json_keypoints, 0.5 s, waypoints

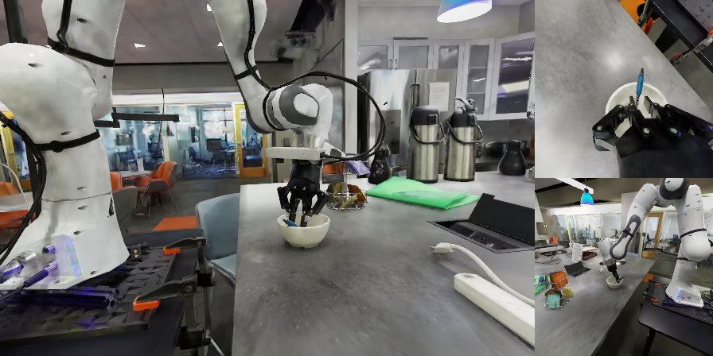R 441 71 54, -24 -21 -95, -72 70 3, 29. Camera 282 -565 276, 14 98 -16, 99 -15 -4
{"arm": {"points": [470.2, 96.3, 167.8, 458.8, 54.1, 53.4, 423.8, 88.2, 54.8]}}

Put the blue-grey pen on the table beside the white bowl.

{"arm": {"points": [467.9, 94.2, 168.2, 448.9, 60.5, 54.2, 434.5, 74.7, 54.2]}}
